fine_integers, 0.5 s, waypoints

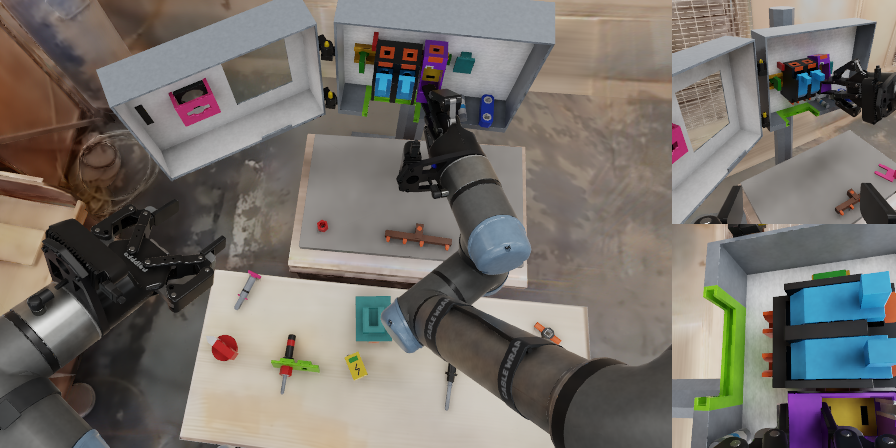R 729 -28 1099, 94 25 -23, 25 -2 97, 23. L 448 282 1214, 75 -52 -41, -57 -82 0, 80. Camera 247 80 1769, 35 5 -94, 5 -100 -3
72895,-2826,109891,13017,15558,13130,2299,44792,28181,121425,22876,-7165,14707,8016

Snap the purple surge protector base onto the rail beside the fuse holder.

73380,-2628,109100,11873,14752,13570,43,44790,28179,121414,22877,-7162,14704,8032
